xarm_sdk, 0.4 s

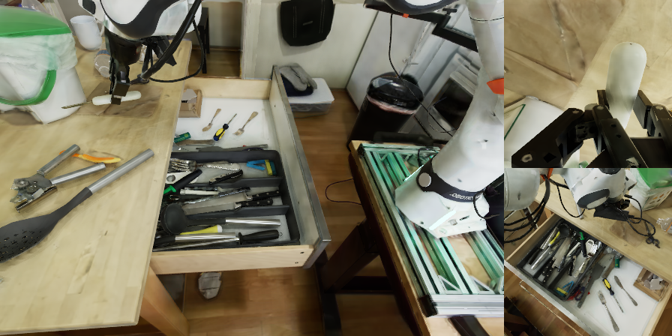R 819 -185 87, 41 8 -91, -40 91 -10, 28. Camera 499 358 457, -6 -66 -75, -100 0 7
arm.set_servo_cartesian([818.6, -185.2, 87.1, -173.8, 24.1, -154.0])
arm.set_gripper_position(284)

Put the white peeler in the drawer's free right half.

arm.set_servo_cartesian([757.2, -212.6, 90.7, -173.4, 23.5, -170.0])
arm.set_gripper_position(3)
